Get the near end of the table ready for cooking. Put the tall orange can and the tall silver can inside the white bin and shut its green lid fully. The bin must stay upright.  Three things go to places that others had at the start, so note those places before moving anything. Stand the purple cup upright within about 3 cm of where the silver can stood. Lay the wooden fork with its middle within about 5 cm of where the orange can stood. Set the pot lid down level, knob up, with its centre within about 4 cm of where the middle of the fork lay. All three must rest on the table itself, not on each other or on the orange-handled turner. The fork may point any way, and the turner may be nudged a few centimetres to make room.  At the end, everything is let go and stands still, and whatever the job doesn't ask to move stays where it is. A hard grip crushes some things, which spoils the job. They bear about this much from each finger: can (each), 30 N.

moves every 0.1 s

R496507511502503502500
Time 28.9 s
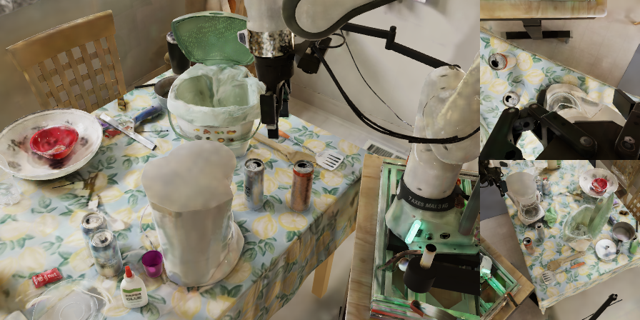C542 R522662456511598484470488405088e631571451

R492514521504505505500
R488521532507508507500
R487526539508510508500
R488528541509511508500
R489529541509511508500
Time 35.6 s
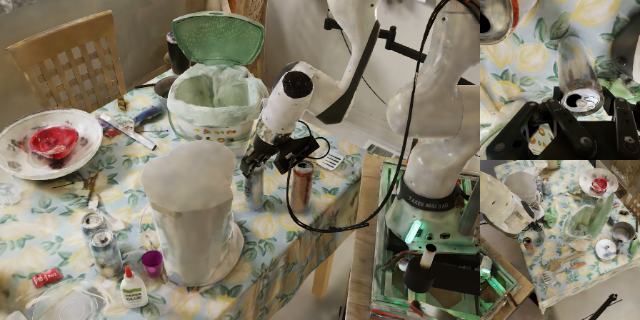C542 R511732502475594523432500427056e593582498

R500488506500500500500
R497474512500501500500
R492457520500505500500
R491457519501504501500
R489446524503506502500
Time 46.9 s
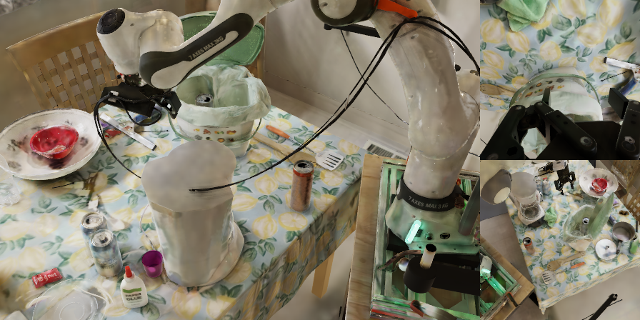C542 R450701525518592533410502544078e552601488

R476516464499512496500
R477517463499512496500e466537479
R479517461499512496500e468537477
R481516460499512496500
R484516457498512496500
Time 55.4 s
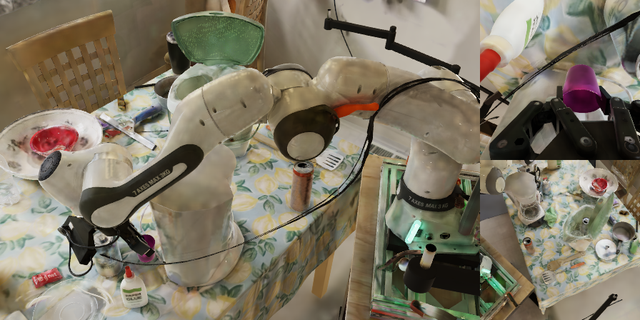C542 R444743447542589514445513582048e529641447

R479451540501480499490e499503503
R478449545502477499490
R479448543501476499490
R482447543502475499490
R484447544502475498490
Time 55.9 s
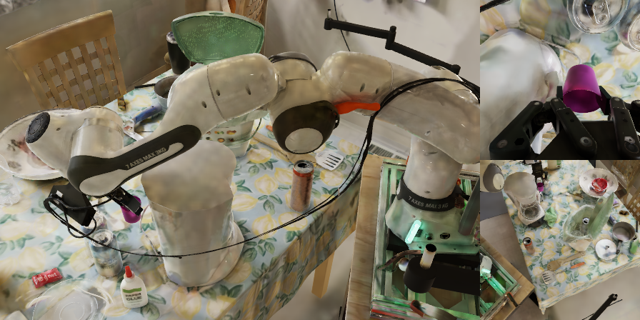C542 R436724464535590526423512563048e529637449

R490447546502476498490
R496448548502478498490
R503448550501482498490
R508448551501485498490
R514453548501488499490
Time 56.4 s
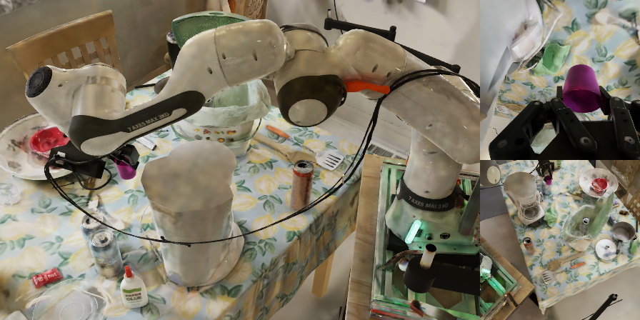C542 R434704482529589535410512543048e532623453

R517458544501489499490
R520468535501491499490
R520475528501492499490
R514485516501494500490
R508493508501495500490
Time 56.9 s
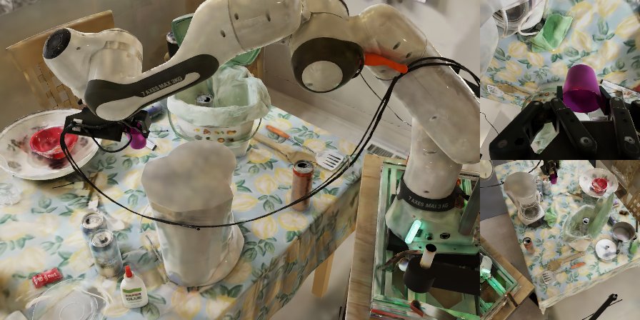C542 R440693494526589536407513535048e539609456

R503497503502497500490
R499500502502497500490
R496500501503498501490
R495499501503498501490
R495498500
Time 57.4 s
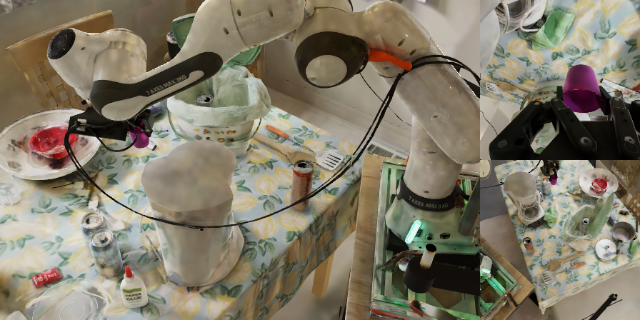C542 R441693495526589537406513533048e540607456

R497498500
R497498500
R498499501
hold
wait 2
R511501505500496500490
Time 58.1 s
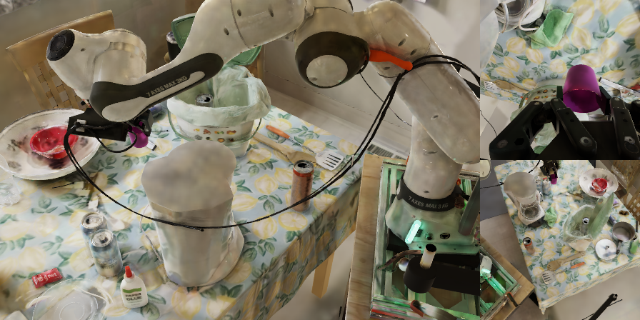C542 R440693495525589539406513532048e541605456

R523503509500491500490
R538504513499487500490
R550504513498484499490
R557503512498482498490
R561503512497481498490
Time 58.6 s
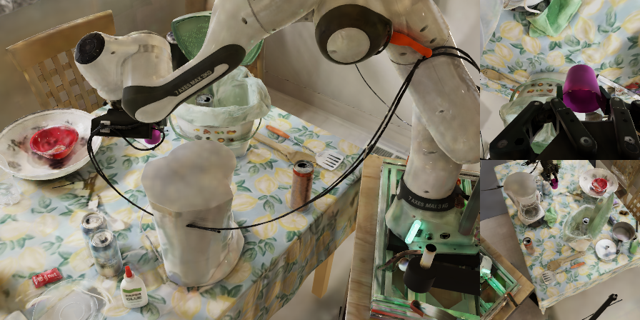C542 R449694500518588544402511518048e550595457

R562504512497481498490
R562504513497481498490
R561504514498481498490
R559504515498481499490
R557504515498481499490
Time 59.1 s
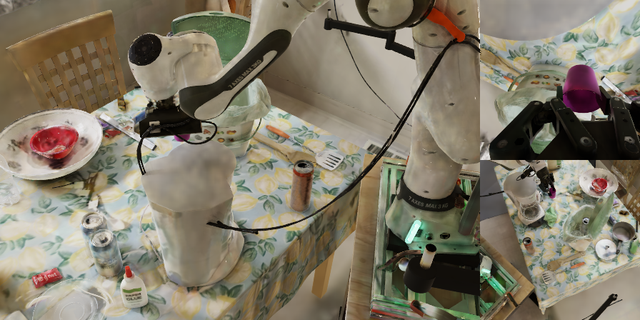C542 R467696506509588547401512496048e565581459

R556503515498481499490
R556503515498481499490
R555503515498481499490
R554505514497480499490
R552506514498480499490
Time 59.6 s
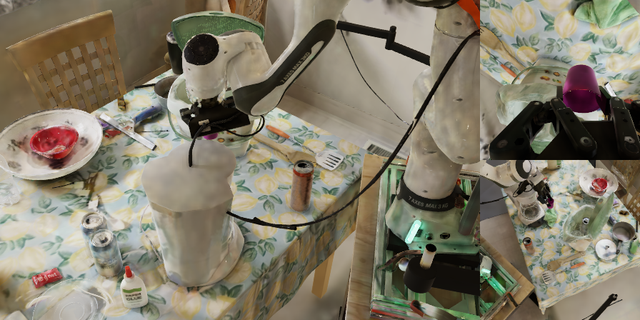C542 R484699511499588547405513473048e580574463

R550511513498479499490
R549514511498478499490
R545521508498481499490
R542525506498485499490
R535531504499491500490
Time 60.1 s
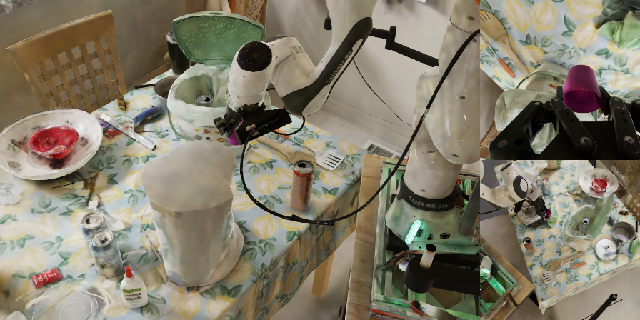C542 R501707513488589544414513451048e590571466

R529534502499495500490
R521538500
R515543500
R510547500
R506551501
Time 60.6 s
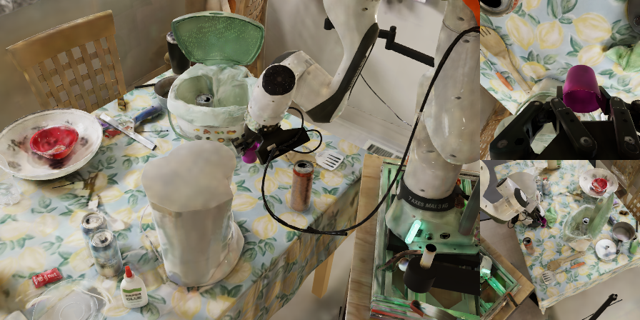C542 R509720508485589543416512447048e585573467

R503552501
R499552503
R496551503
R494552502
R493550501
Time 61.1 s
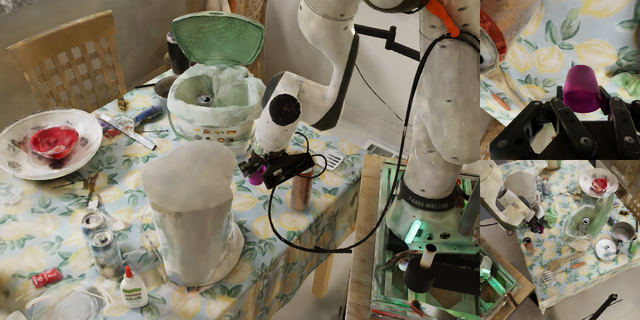C542 R514737505486590542416512448048e570580468

R492546501
R491540502
R490529506
R490524507
R490520508
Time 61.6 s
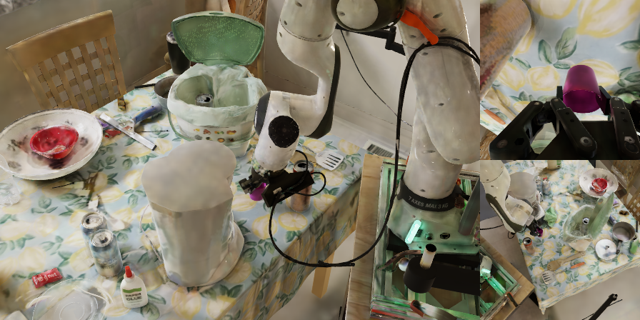C542 R514748502487590542416512448048e559587467

R491518507
R492517507
R492516508
R493516509e487513509
R493515510e488513511
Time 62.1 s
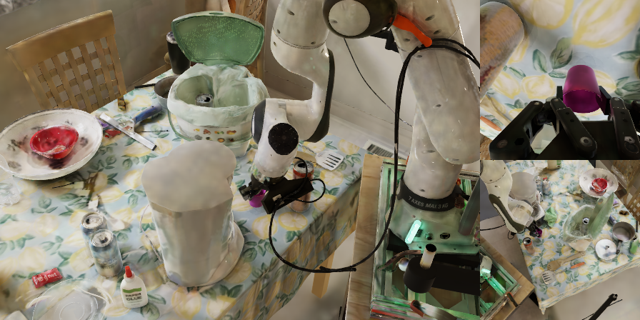C542 R514752500487590541416512447048e555590467

R493515512503501500490
R493512514504502500490
R493510515504502501490
R493508515504501501490
R493506515504501501490
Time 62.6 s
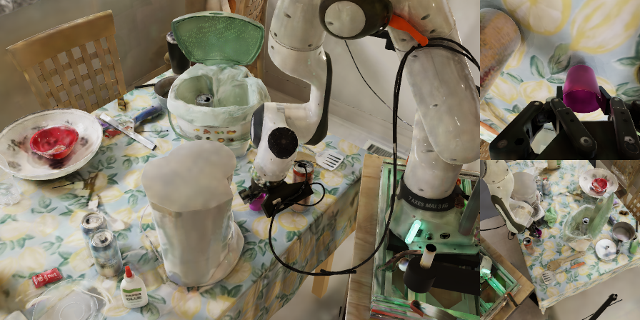C542 R514755499487590541416511448048e554591469

R493505516504501501490
R493505516504501501490
R494505512
R496504508
R498503503
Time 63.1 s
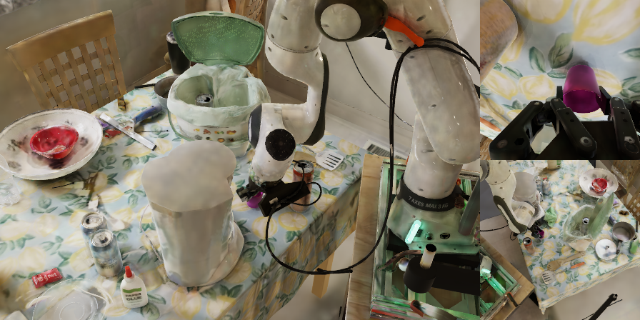C542 R512756503487589544415512449048e552593470

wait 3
R501498499
R501498499
R501498499
R501498499
R501498499
R501498499
R501498499
R501498499500500500520
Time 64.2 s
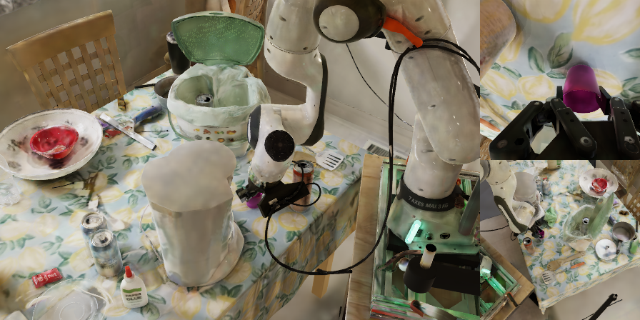C542 R512756503487589544415513449048e552593470

R501498499500500500520
R501498499500500500520
R501498500500500500513
R501498500
R501498500
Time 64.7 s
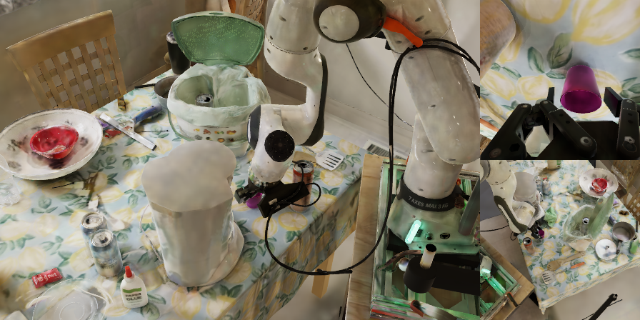C542 R512756502486589544415512449069e552593470

R501498500
hold
hold
hold
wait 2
R500487505
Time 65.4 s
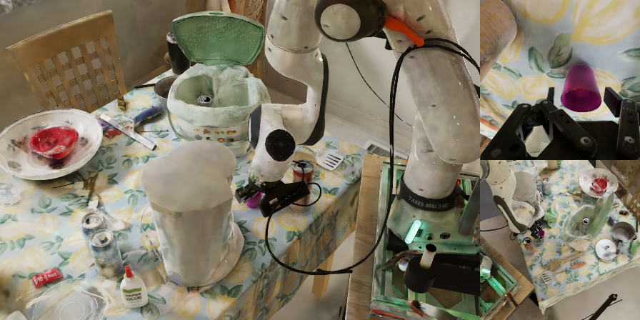C542 R512756502486589544415512449069e553592470

R499474510
R502454515498506500500
R505440518496512501500
R516434514494517502500
R526434510493519504500
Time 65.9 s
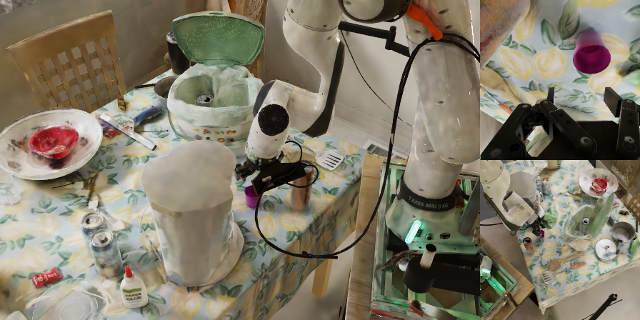C542 R513740510492589545408511462069e565583470

R538439505493520504500
R545443505494521504500
R547451505495520503500
R546457504495518503500
R541468502495517503519
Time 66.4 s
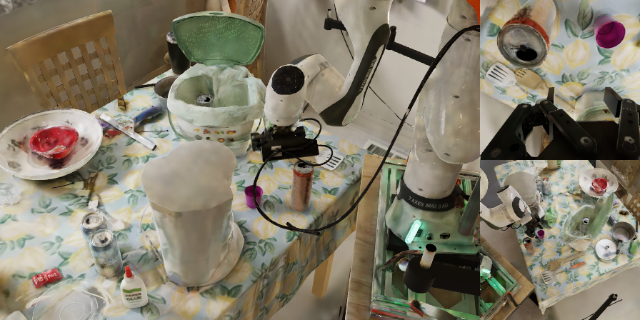C542 R528723512499592540401505488070e591571468

R535477501496515503519
R528485501496513502517
R520490501497509502507
R515493503497508501500
R512495504498507501500
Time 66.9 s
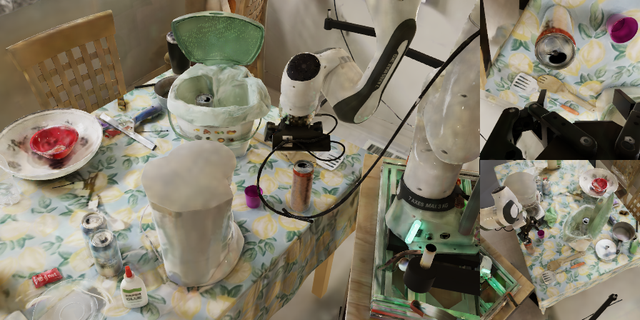C542 R537719510503593536400502503088e605569467

R510496505498506501500
R509496505499506501500
R509496506499507501500
R508496506499507502500
R506496506499506502500
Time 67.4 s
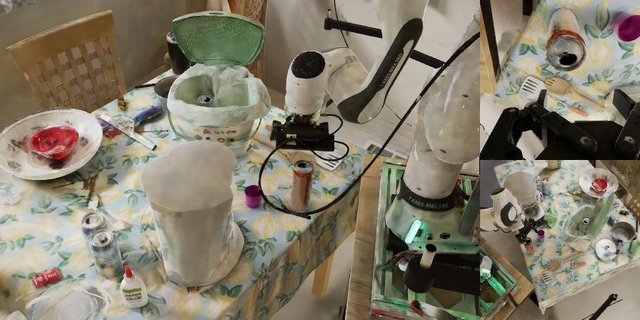C542 R541719510504594535400501508088e609569466

R503496506499505501500
R501496506500504501500
R499497506500503501500
R498497506
R498497507
R498497507
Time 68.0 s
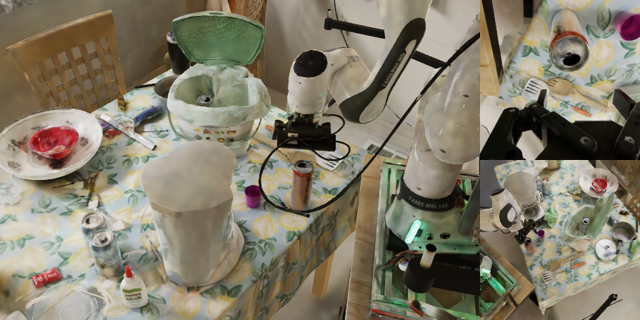C542 R542719510504594534401501510088e610569466

R498497507
R497497506
R497498504
R497499503
R498500502
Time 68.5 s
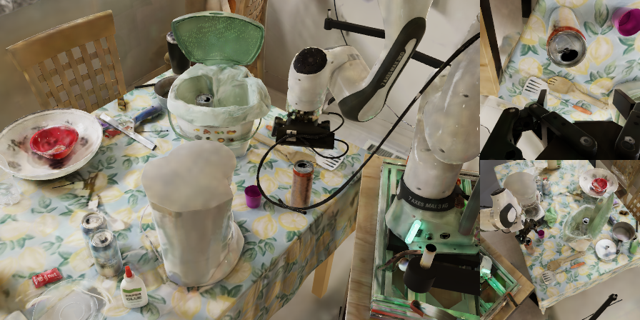C542 R542718511504594534401500513088e610569466

hold
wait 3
R504508492
R508514483
R509523476
R509530470
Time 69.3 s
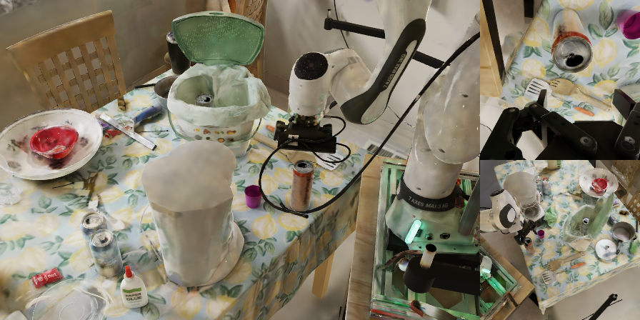C542 R544720509505594535401501513088e608569466

R505533470
R502535472
R500532477
R498529480
R495521486
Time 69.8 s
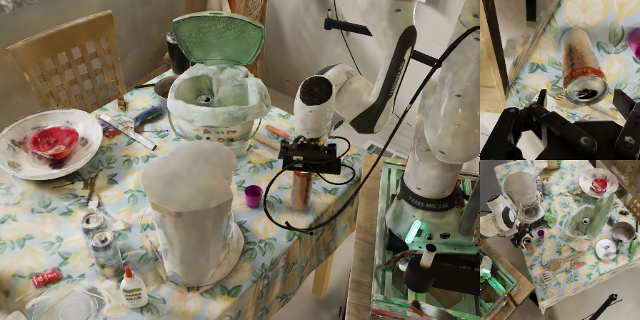C542 R547730502506593535401502513088e598570468

R493514490
R493509492
R493506492498499502500
R494504491498499502469
R494504491498499503469
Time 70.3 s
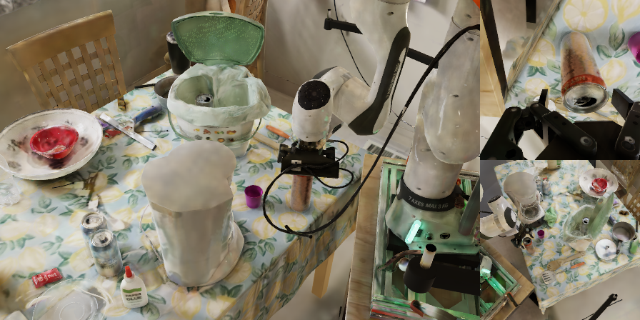C542 R546732501506594535401501513080e594571469

R496504492499499502471
R498503495499500501482
R499502498499500500491
hold
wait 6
R494488503
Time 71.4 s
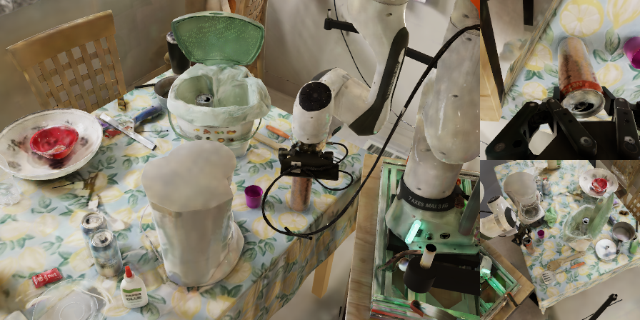C542 R545732500504594534401500513056e593571469

R488476508
R478458516
R472443524502498501500
R470433530503498500500
R471429531503497500500
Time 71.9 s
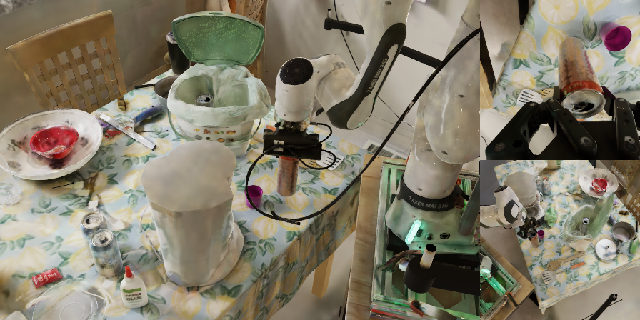C542 R534720507504595532401499514056e601570467

R473429531502498499500
R475431531502498499500
R475433531
R476435531500498497500
R475436531500499497500
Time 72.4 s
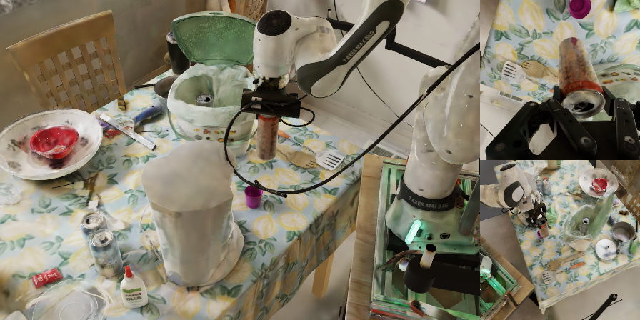C542 R521699518502594534401497513056e610569465

R475437531500499497500
R475437532500499497500
R475438532499499496500
R478444533499499496500
R479450534499499496500
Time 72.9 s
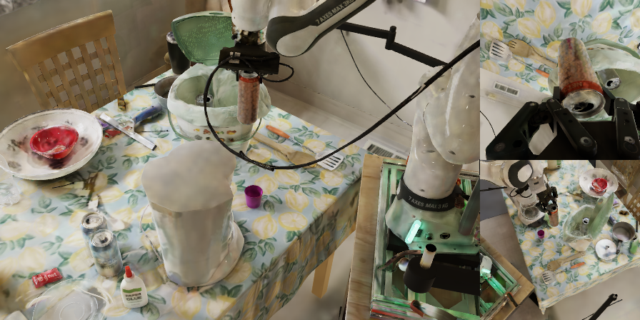C542 R507675531501594535401496513056e609569466

R485462533499499495500
R490471532499500495500
R497482522499500495500
R502489512499500495500
R506493504498499495500
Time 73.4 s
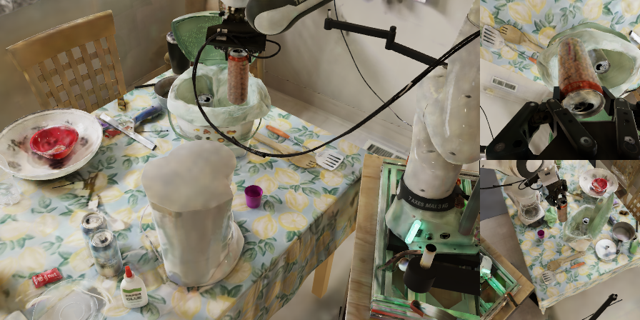C542 R501668540501593536401497513056e603569467

R509494500498499496500
R510493500498500496500
R511492500498500496500
R509492500498500497500
R507494499
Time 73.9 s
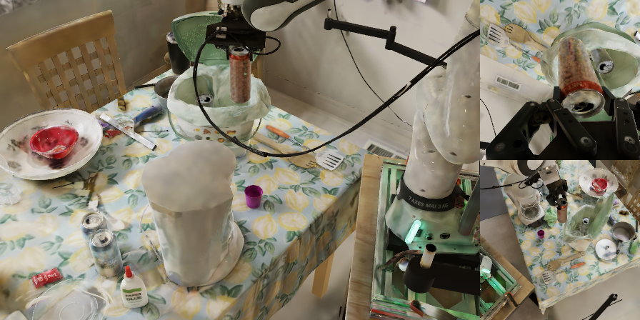C542 R502667541505594534401500513056e602569467

R505496498
R504498497
R503499497
R502500498
R501501498
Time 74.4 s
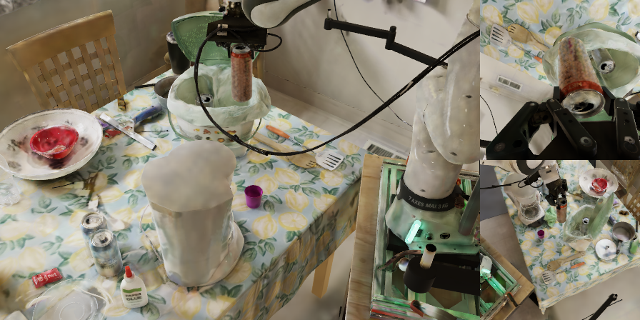C542 R503666540505594534401501513056e603569467

R501502499
R501503499
R501503499
R501502499
hold
hold
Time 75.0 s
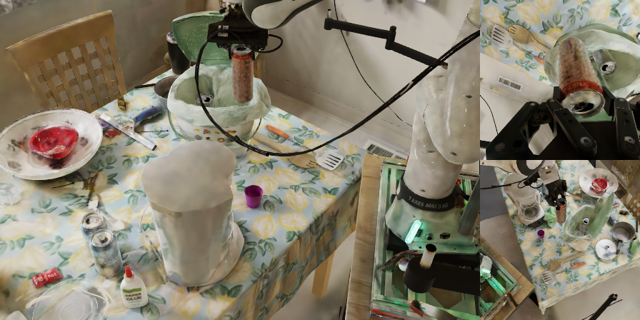C542 R504667540505594533401501513056e603569467

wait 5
R498500515
R497500528
R495500542
R493501551
R488505556
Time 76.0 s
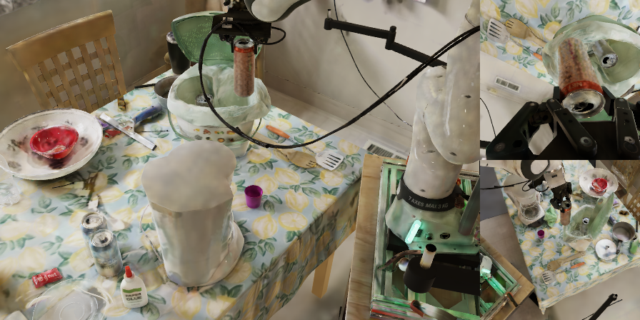C542 R505666549503595532401499513056e602570469

R485510557
R480521551502500498500
R478530546503499498500
R476540536503499497500
R475546528502499497500
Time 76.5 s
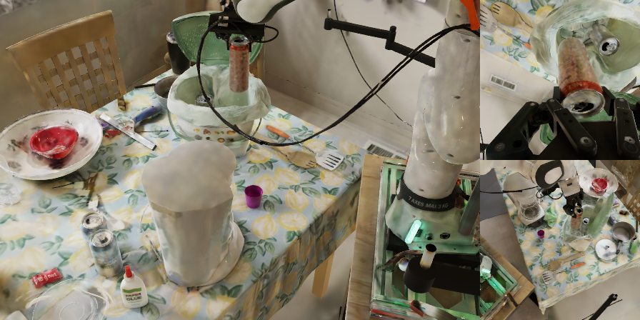C542 R502674562503595532401498513056e589572471

R476549522502500497500
R477549518502500498500
R479550516
R481550515
R484551514
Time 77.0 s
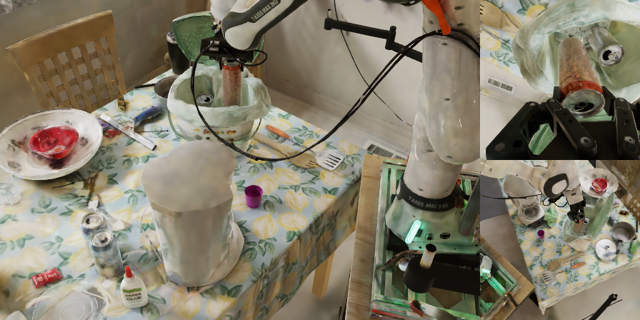C542 R496691565504594533401499513056e575578473

R486552514
R489553514
R490553513
R492540512
R492537511
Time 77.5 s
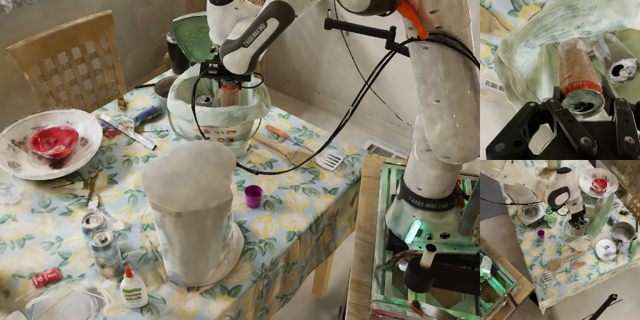C542 R496708567504594534401500513056e565584476

R492533510
R492532509
R492527508
R492525507
R492523507
